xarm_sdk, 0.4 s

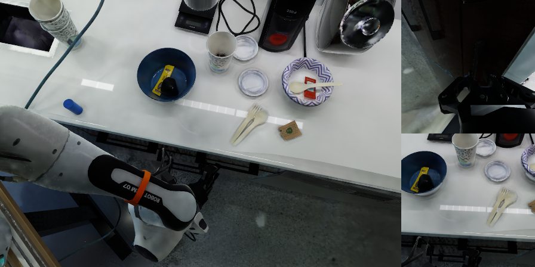R 662 -305 -97, 81 11 -58, 50 39 77, 34. Camera 575 -324 732, 16 18 -97, 74 -67 0
arm.set_servo_cartesian([662.3, -304.8, -96.7, 127.0, 15.3, 109.0])
arm.set_gripper_position(341)

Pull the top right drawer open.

arm.set_servo_cartesian([689.5, -310.9, -119.4, 127.2, 15.8, 107.3])
arm.set_gripper_position(0)
